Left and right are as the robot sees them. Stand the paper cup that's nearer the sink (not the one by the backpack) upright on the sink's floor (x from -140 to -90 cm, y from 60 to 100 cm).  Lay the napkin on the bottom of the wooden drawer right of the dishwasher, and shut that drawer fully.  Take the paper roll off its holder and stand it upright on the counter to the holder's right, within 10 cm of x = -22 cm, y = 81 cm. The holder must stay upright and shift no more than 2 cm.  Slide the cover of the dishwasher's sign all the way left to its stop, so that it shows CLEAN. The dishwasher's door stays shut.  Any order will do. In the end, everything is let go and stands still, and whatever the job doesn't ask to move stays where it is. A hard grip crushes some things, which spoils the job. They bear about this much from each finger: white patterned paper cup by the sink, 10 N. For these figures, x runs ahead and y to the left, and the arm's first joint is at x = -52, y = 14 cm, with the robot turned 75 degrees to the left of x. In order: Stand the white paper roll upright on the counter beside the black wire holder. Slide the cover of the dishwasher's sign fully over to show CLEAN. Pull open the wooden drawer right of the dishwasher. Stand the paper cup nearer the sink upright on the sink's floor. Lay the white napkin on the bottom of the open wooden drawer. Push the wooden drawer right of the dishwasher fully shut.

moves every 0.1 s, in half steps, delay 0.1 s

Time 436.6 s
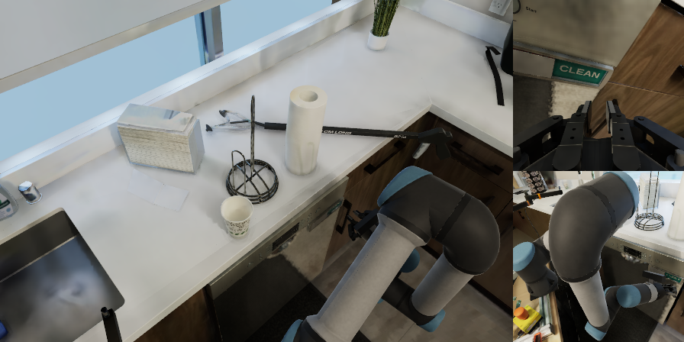C549 R588777447475547585572450549020

R604476585540484438511
R599476590538486436500
R590478597537490432500
R584480602535490431500
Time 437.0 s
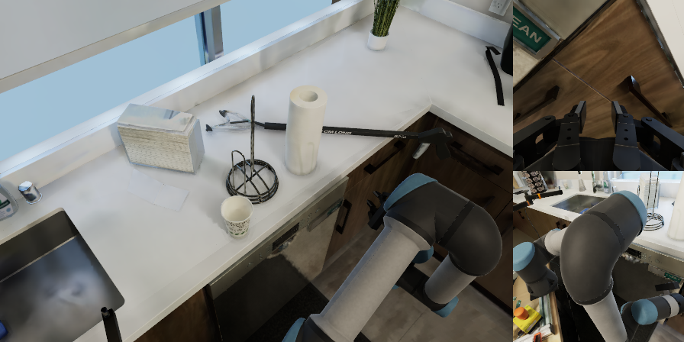C549 R606772463483532593540416537031

R573484597534492435500
R564486588529492442500
R544492561521496459500
R528494541512496472500
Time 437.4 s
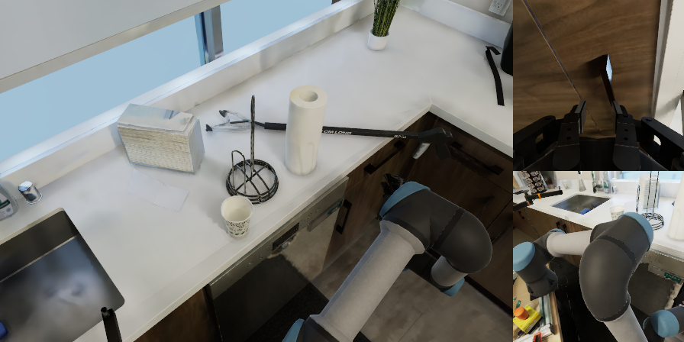C549 R619769480488520597503402520031

R512500515507498489500
R505500505
hold
hold
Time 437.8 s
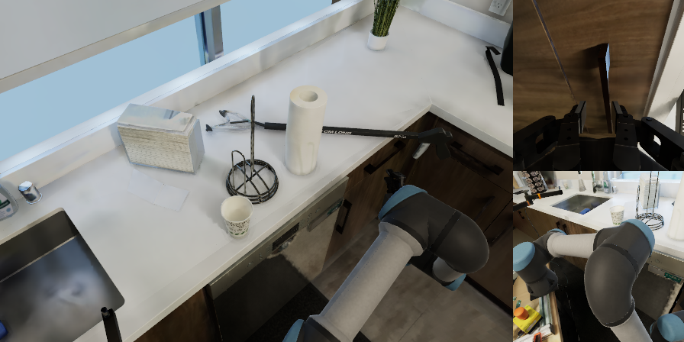C549 R620769482488517598498401517031

hold
R500500512
R499500522
R498500547498502500500
R498502561
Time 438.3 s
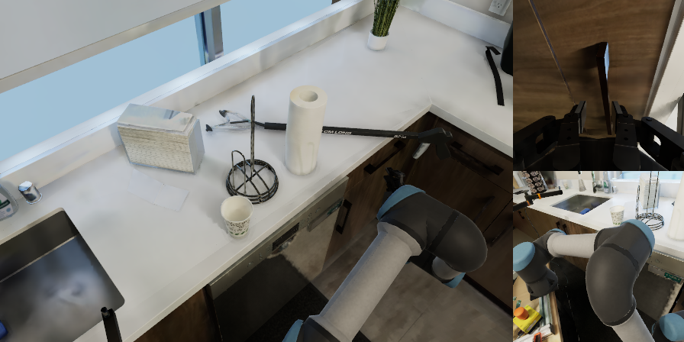C549 R620769485488518598498402517031

R496502563
R495502553
R495502537
R494502529
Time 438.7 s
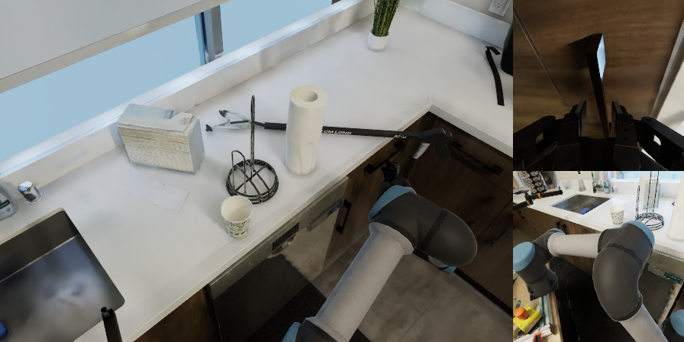C549 R619769495489518598498402518031

R496502515
R497502506
hold
hold
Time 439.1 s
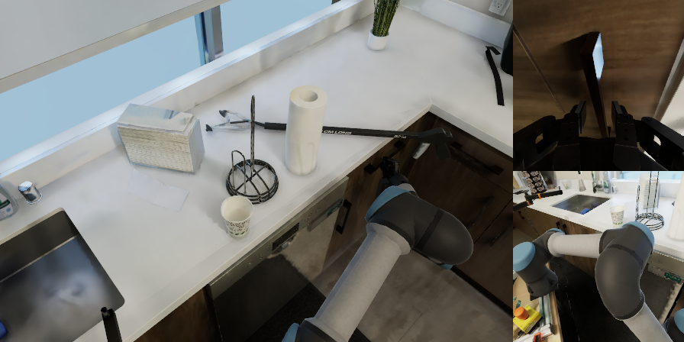C549 R619769497489518598498402518031

R500502500500500500490
R500502500500500500490
R500500500500500500485
R500500500500500500494
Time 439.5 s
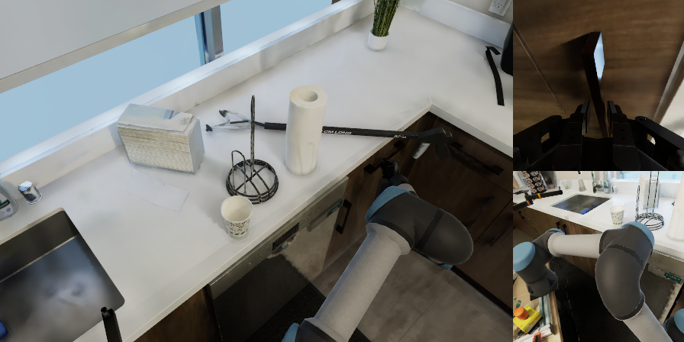C549 R619769497489518598498402518020

R500500500500500500495
hold
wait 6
R500504500500500500494
R500504500500500500494
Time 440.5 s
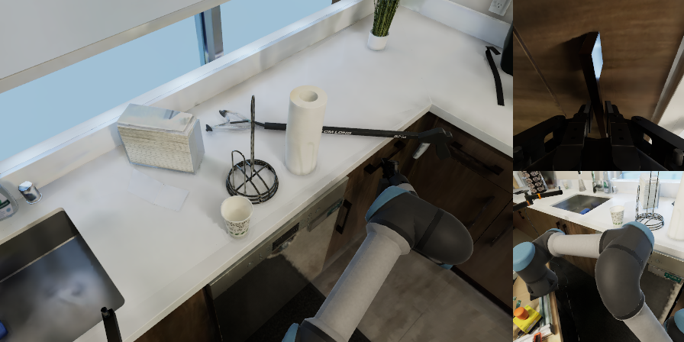C549 R619769497489518598498402517015

R500504500500500500485
R500500500500500500487
R500500500500500500487
R502500502500500500487
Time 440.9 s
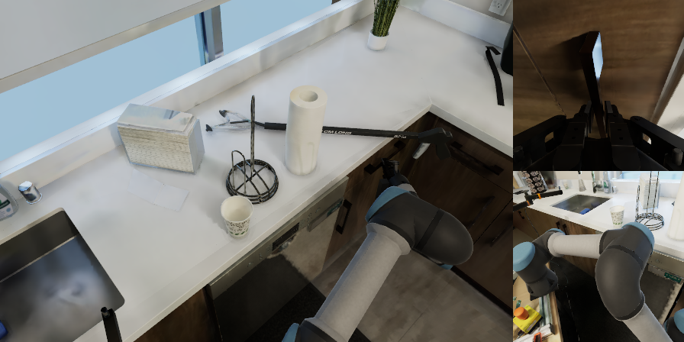C549 R619769497489517598497401517013

hold
hold
R502500502500500500518
R500500500500500500518
R500500500500500500518
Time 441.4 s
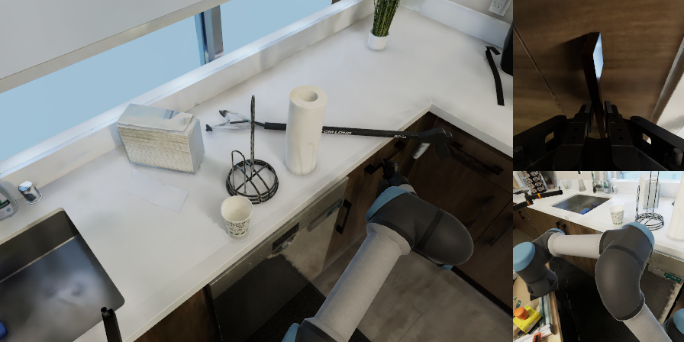C549 R619769497489517598497401516022

R500498498500500500509
hold
R502496500
R502496500
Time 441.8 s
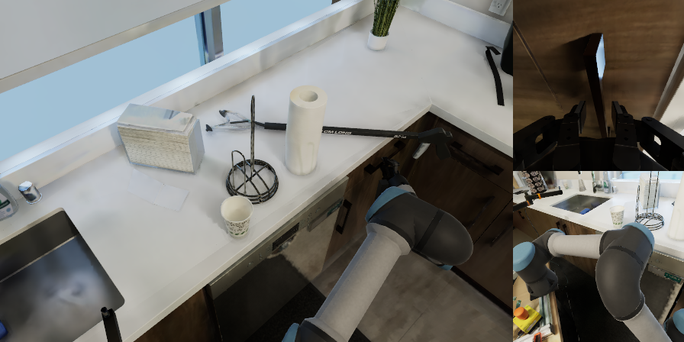C549 R619769497489517598497401517031

R502496500500500500489
R502496500500500500489
R502496500500500500485
R502496500500500500495
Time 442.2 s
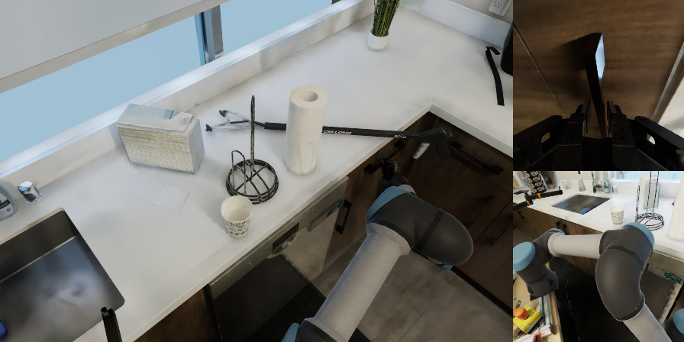C549 R619769497489517598497401517020

R502498500500500500495
hold
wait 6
R500500500500500500494
R500500500500500500494
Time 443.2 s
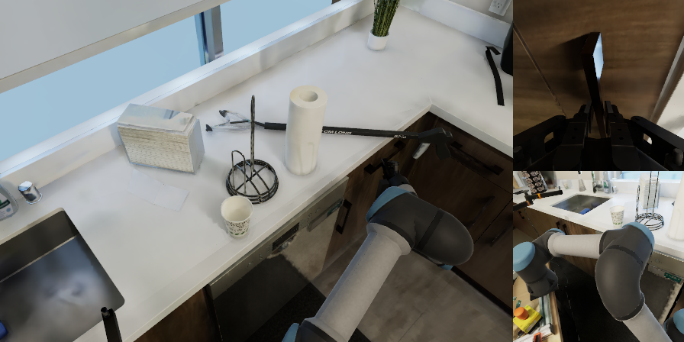C549 R619769497489517598497401517014

R500500500500500500486
R500500500500500500487
R500500500500500500487
R500500500500500500487
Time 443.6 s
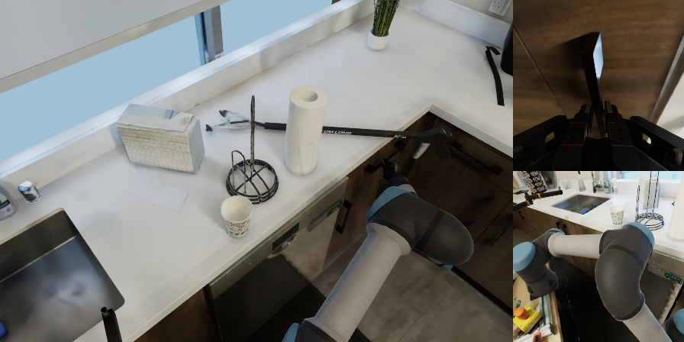C549 R619769497489517598497401517013

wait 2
R509500491
R516500482
R533500463
R544500452
R553500441
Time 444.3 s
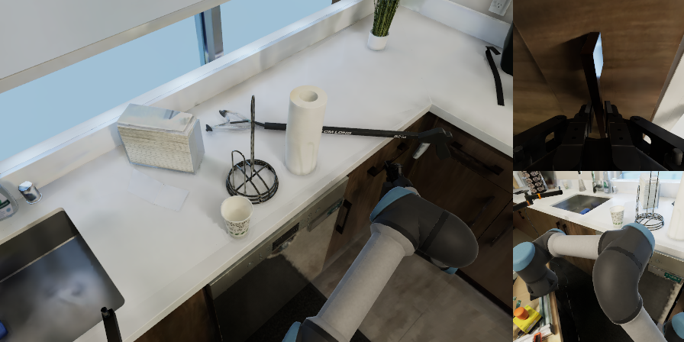C549 R624769491489517598497401517013

R553500441
R554500438
R553498441
R555498440
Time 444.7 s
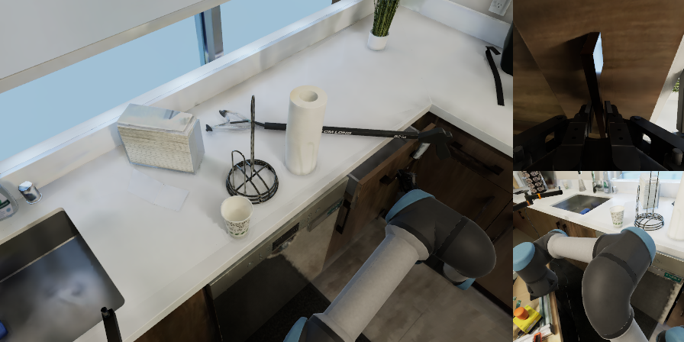C549 R633769480489517598497401517013

R555498440
R554498438
R554498438
R555498440
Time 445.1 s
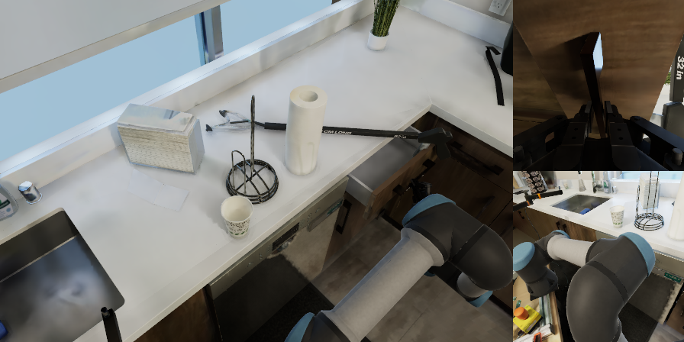C549 R643769469489517598497401517013

R555498440
R553498441
R555496440
R542496454
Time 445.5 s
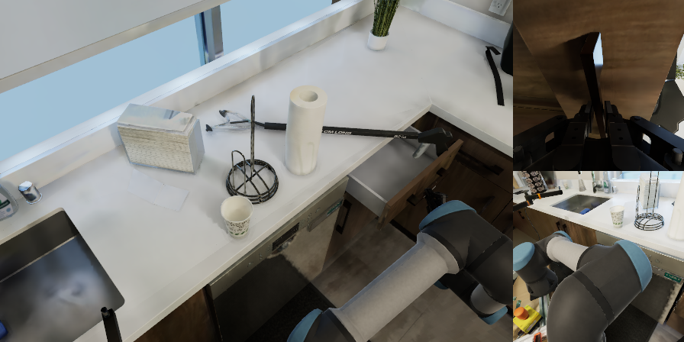C549 R652769458489517598497401517013

R532496468
R516496486
R507496495
R504496499
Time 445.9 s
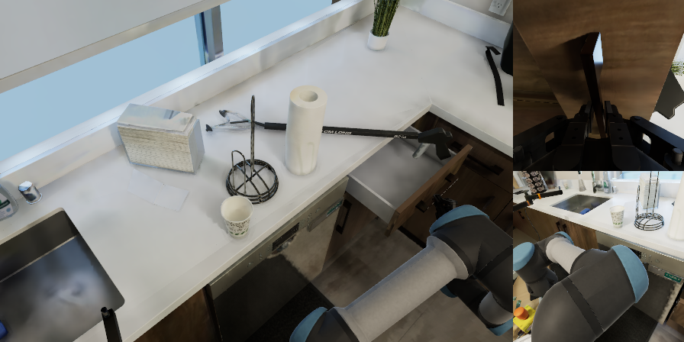C549 R656769454489517598498401517013

R504496501
R502496502
R502496502
R502496502
R502496502
R502496502500502500523
R502496500500502500523
R502496500500502498523
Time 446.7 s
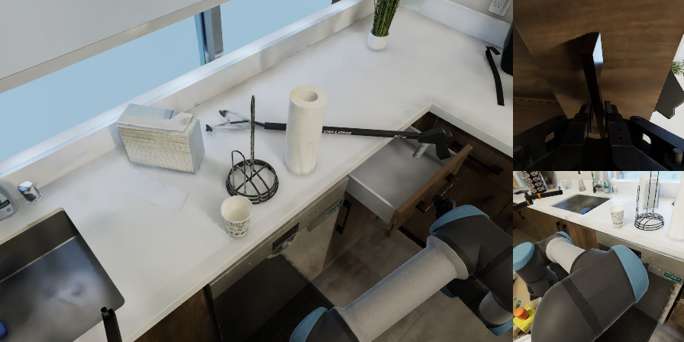C549 R656769454489517598498401517022

R502496500500500498514
hold
hold
hold
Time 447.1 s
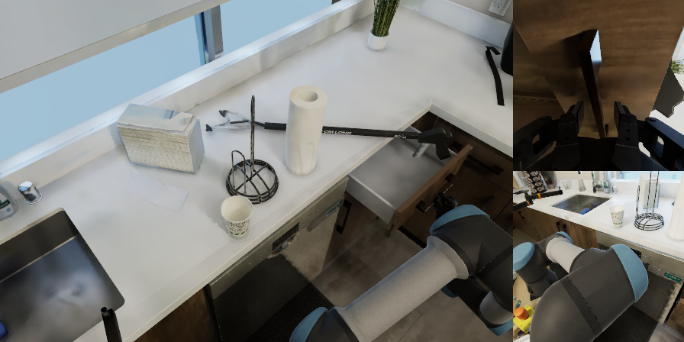C549 R657769454490517598497401517036

hold
R502500488
R509500475
R519496445
R524492426499500504500
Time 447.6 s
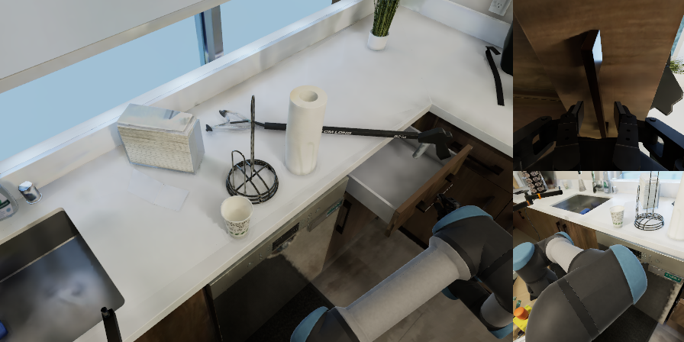C549 R658768450490517598497401517036

R505458413488504516500
R483426416477506527500
R463396416468508534500
R461390416467508537500
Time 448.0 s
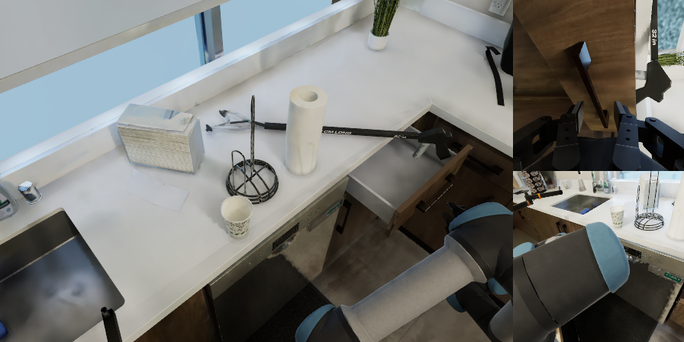C549 R656758434489527596512405528036

R451390420467508537500
R446394425467508537500
R431404435470506532500
R419410440471504528500
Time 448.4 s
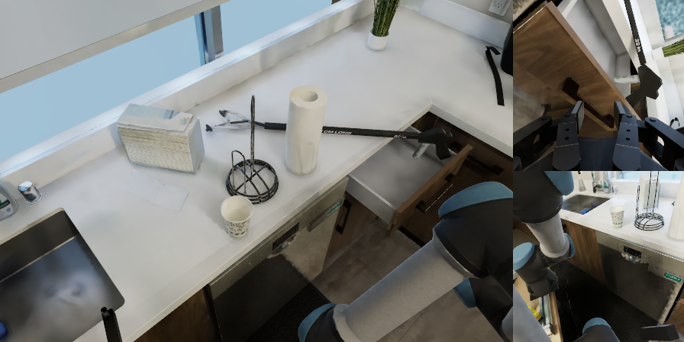C549 R646738420485544588535419547036

R400420449475500524511
R389426454475498522511
R378432462476496519517
R374436466478496517507
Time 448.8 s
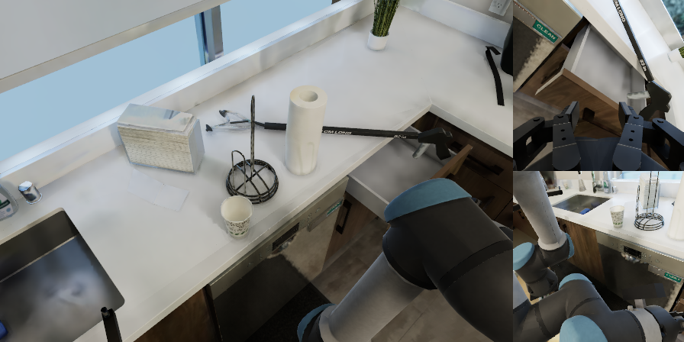C549 R627724412478555580546433559048

R370438467478494517513
R370438467478494517506
R370436467478494517514
R370438467478496517507
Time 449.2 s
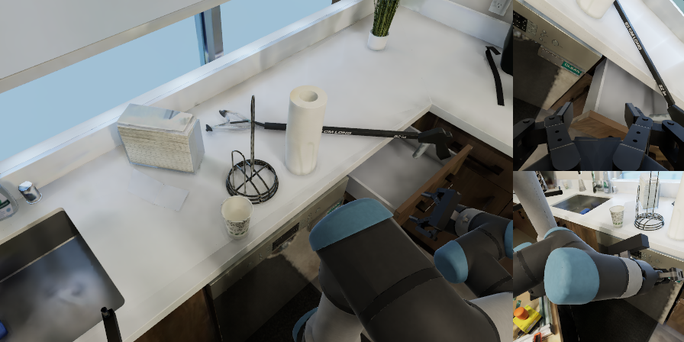C549 R603712405469563571550447569060

R369438467478496519514
R370438467478496519507
R371440469478494517513
R369444469478492515507
